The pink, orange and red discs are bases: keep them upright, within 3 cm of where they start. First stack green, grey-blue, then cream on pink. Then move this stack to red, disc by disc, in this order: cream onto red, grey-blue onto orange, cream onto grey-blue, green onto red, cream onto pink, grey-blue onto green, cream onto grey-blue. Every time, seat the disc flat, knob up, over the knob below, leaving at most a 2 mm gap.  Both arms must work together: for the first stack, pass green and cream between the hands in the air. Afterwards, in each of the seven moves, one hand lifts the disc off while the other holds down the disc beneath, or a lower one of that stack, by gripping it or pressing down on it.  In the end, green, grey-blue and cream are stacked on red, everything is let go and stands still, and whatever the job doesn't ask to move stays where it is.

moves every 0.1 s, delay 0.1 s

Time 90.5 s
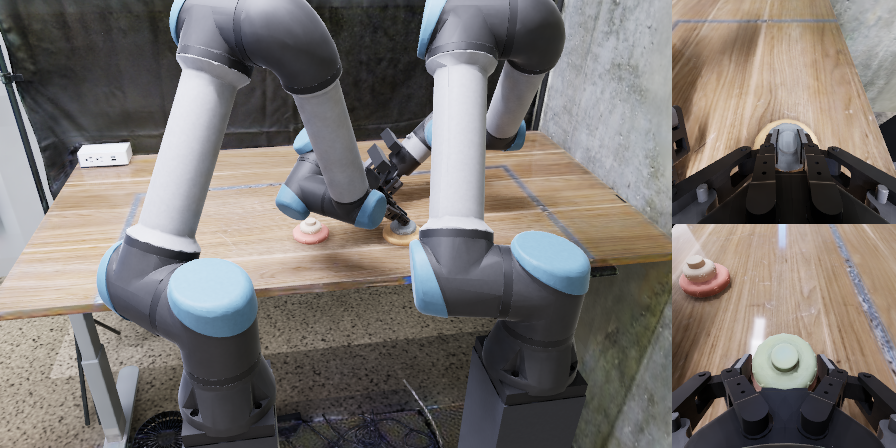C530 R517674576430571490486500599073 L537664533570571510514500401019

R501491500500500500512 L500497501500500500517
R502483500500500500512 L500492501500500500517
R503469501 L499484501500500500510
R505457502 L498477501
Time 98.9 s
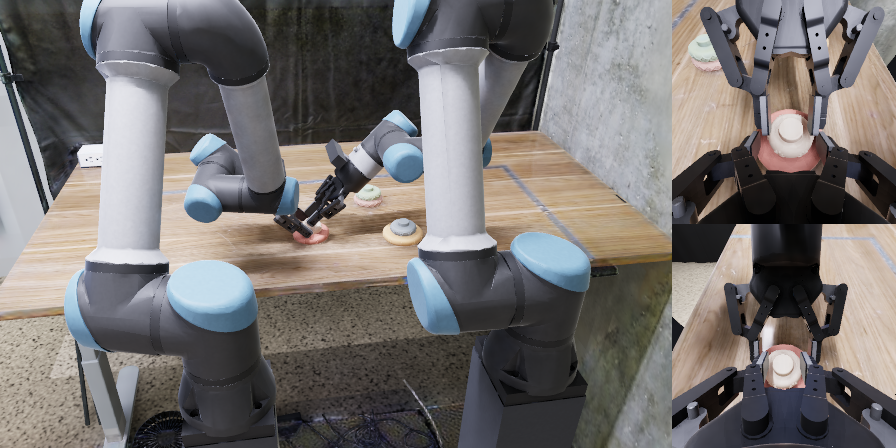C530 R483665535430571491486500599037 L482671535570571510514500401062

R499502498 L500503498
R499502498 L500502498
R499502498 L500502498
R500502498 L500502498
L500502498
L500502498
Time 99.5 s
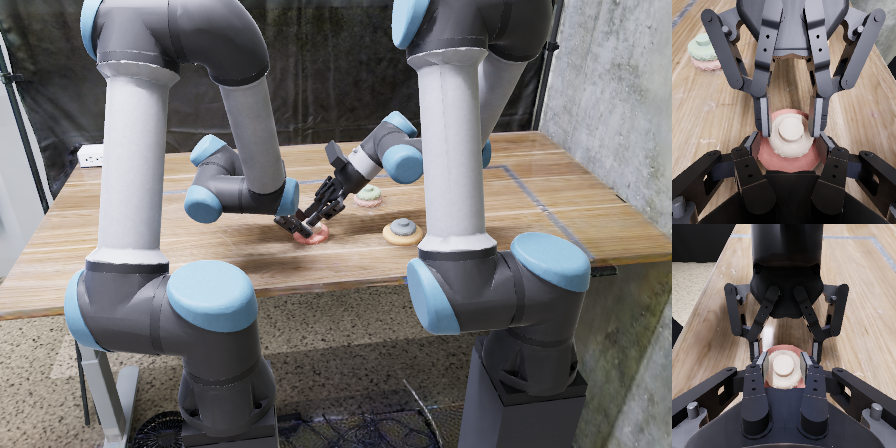C530 R483665535430571491486500599037 L482671535570571510514500401062

L500502498
L500502498
R500500501500500501463 L500502498
R500500501500500501463 L500502498
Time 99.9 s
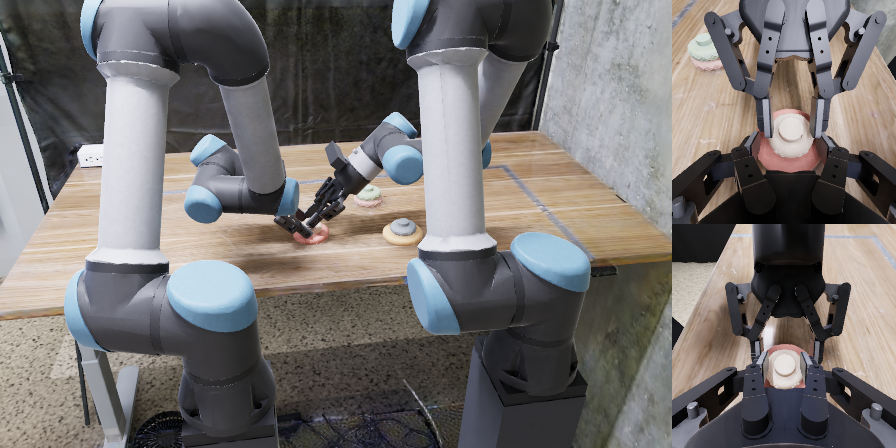C530 R483666535430571490486500599037 L482671535570571510514500401062

R500500501500500501463 L500502498
L500502498
R501493501500500500478 L500502498
R501486501500500500480 L500502498
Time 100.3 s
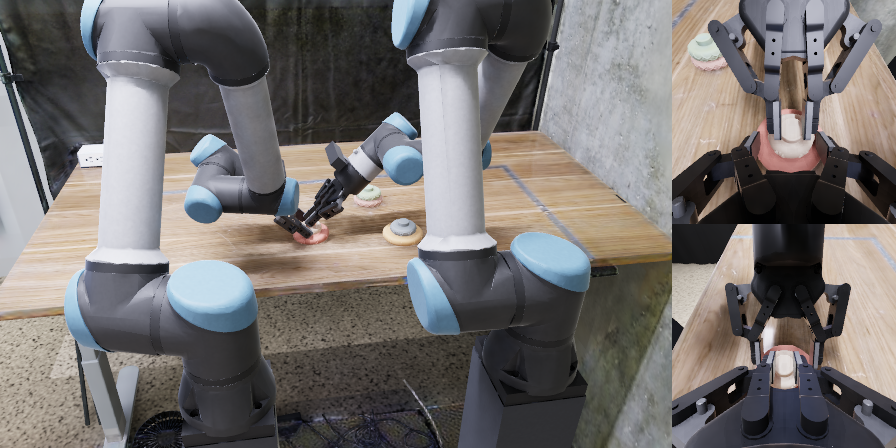C530 R483666535430571490486500599020 L482671535570571510514500401062

R508475501500500500480 L500502498
R515464502500500500480 L500502498
R522456503 L500502498
R526451503 L500502498
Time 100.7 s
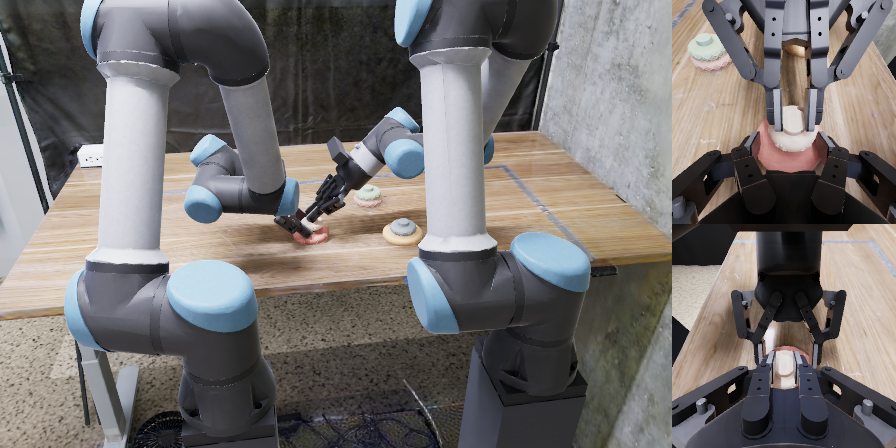C530 R484661534430570490486501599020 L482671535570571510514500401062

R522460503 L500502498
R515471503 L500502498
R509481502 L500502498
R505489502 L500502498
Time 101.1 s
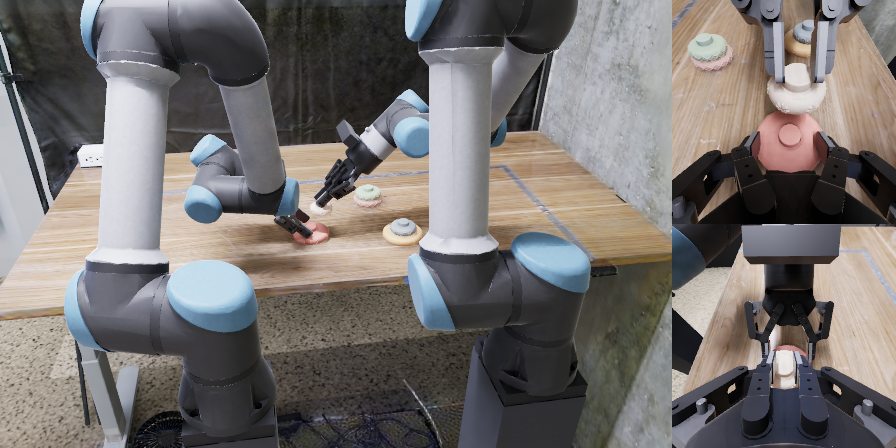C530 R489652535430570489486501599020 L482671536570571510514500401062

R502493502 L500502498
R501495502 L500502498
R501496502 L500502498
R500497501 L500502498
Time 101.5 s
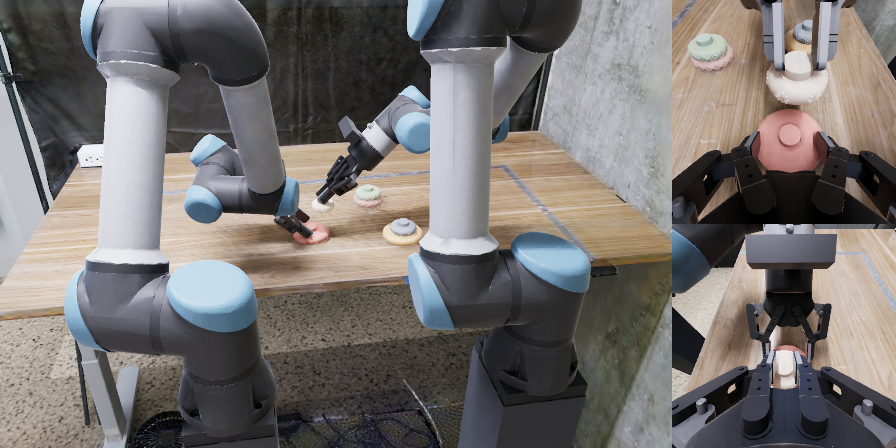C530 R490651535430570490486501599020 L482671536570571510514500401062

L500502498
L500502498
L500502498
L500502498
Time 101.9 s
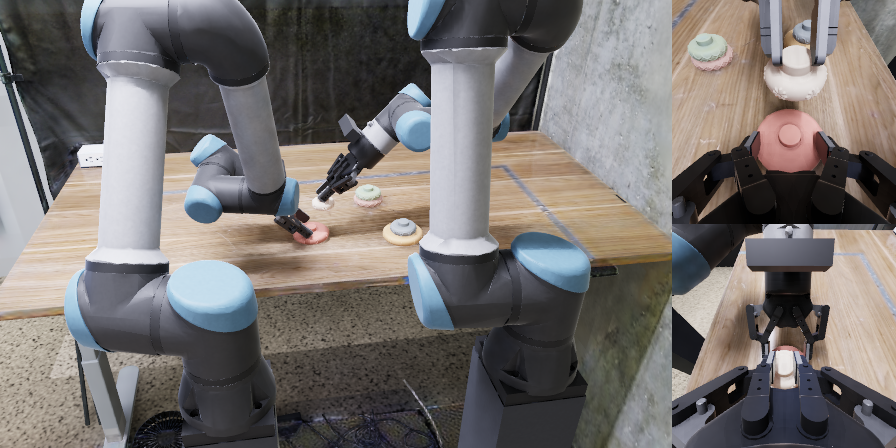C530 R490650535430571490486500599020 L482671536570571510514500401062

L500502498
R507503502 L500502498
R527506505500501499490 L500502498
R555511508501501498490 L500502498
R584515509 L500502498
R607517505 L500502498
R619517497 L500502498
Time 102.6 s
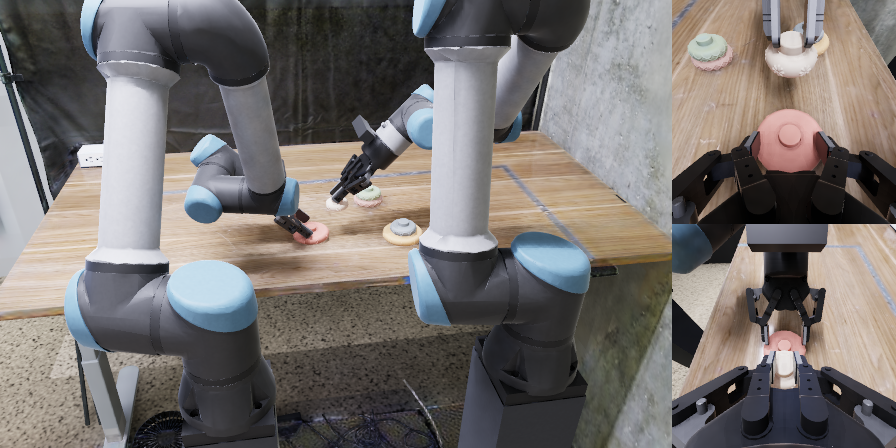C530 R501652537431572491487500599020 L482671536570571510514500401062

R617515488499500500490 L500502498
R604512482499499502490 L500502498
R579508482 L500502498
R552505485 L500502498
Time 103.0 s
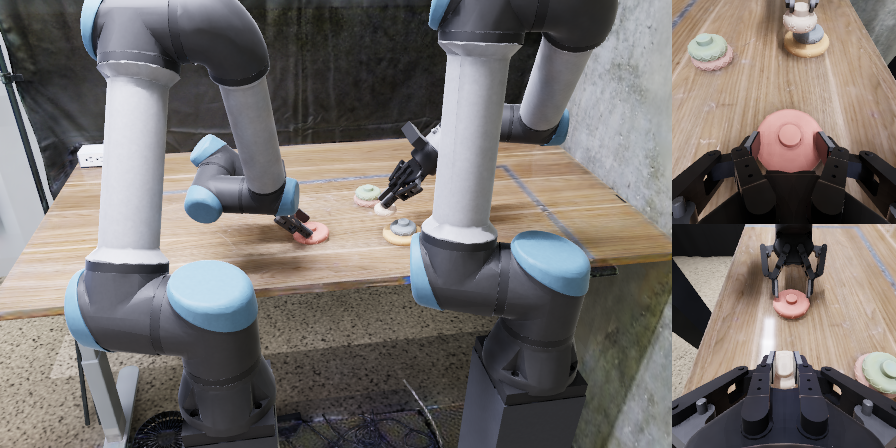C530 R529656536431572491487500599020 L482671536570571510514500401062

R530503490 L500502498
R515502493 L500502498
R507501496 L500502498
R503501497 L500502498
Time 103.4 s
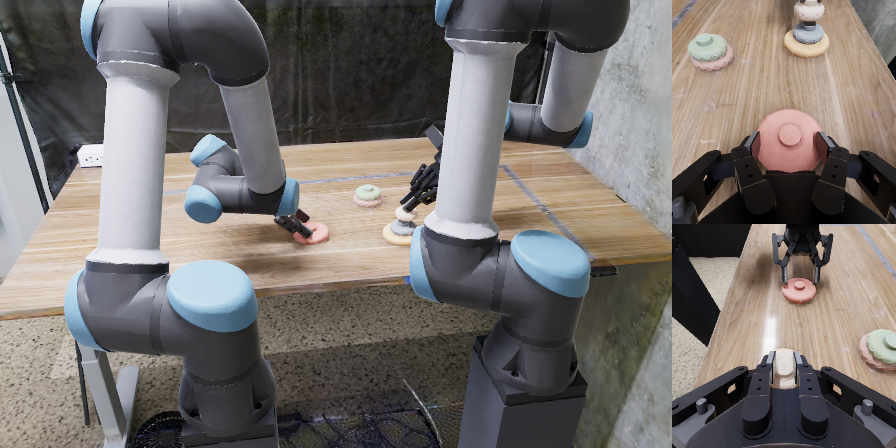C530 R538656533430571491486500599020 L482671536570571510514500401062

R501501498 L500502498
R500501498 L500502498
L500502498
L500502498
